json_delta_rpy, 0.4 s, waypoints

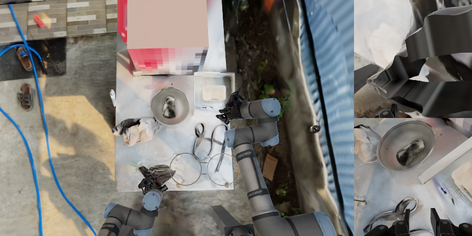R 671 -299 211, 13 54 -83, 74 -61 -28, 32. L 307 73 31, 0 0 -100, 46 -89 0, 66. Camera 465 -54 1468, 16 -2 -99, -11 -99 0

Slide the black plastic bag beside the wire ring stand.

{"right": {"position": {"x": -0.1, "y": 0.1, "z": 0.1}, "rotation": {"roll": 0.0, "pitch": 0.1, "yaw": -0.1}}, "left": {"position": {"x": 56.0, "y": 5.1, "z": 1.3}, "rotation": {"roll": -0.1, "pitch": -0.1, "yaw": 0.1}}}
